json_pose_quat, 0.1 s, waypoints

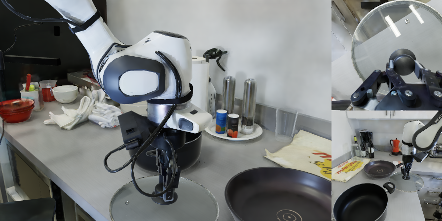R 456 60 101, -3 0 -100, 1 100 0, 46. Camera 319 -524 504, 21 92 -34, 97 -23 0
{"arm": {"position": [0.456, 0.060, 0.101], "rotation": [0.016, -0.006, -1.000, 0.001], "gripper": 0.046}}

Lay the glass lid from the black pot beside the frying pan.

{"arm": {"position": [0.459, 0.060, 0.070], "rotation": [0.004, -0.004, -1.000, 0.002], "gripper": 0.005}}
